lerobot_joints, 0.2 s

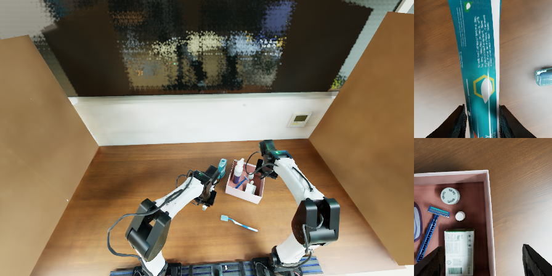R joints 2 95 81 -58 14 26, 377 -282 175, 32 -22 -92, -45 -89 6, 60. L joints -38 99 74 -57 2 -15, 265 34 108, 7 -10 -99, -38 -92 7, 25. Camera -64 55 897, 70 -4 -71, -5 -100 1
{"right_j1.pos": 1.8, "right_j2.pos": 95.5, "right_j3.pos": 81.1, "right_j4.pos": -57.5, "right_j5.pos": 13.7, "right_j6.pos": 26.2, "right_grip.pos": 61, "left_j1.pos": -38.5, "left_j2.pos": 99.3, "left_j3.pos": 73.6, "left_j4.pos": -57.2, "left_j5.pos": 2.1, "left_j6.pos": -14.7, "left_grip.pos": 25}

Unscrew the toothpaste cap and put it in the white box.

{"right_j1.pos": -10.8, "right_j2.pos": 77.3, "right_j3.pos": 66.0, "right_j4.pos": -50.3, "right_j5.pos": 2.0, "right_j6.pos": 1.0, "right_grip.pos": 61, "left_j1.pos": -42.7, "left_j2.pos": 95.5, "left_j3.pos": 69.7, "left_j4.pos": -51.4, "left_j5.pos": -0.1, "left_j6.pos": 9.2, "left_grip.pos": 15}
